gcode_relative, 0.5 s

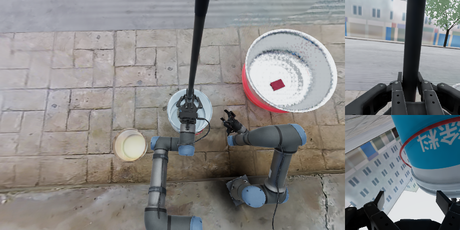R 550 -427 220, 83 48 27, -55 72 42, 88. L 666 -154 694, 89 -45 1, -45 -89 11, 27. Camera 399 51 1555, 21 -8 -97, -37 -93 0

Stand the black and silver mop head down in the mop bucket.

T2 G91 G1 X4.6 Y9.5 Z-87.8 A-1.6 B0.9 C0.0 S0.3
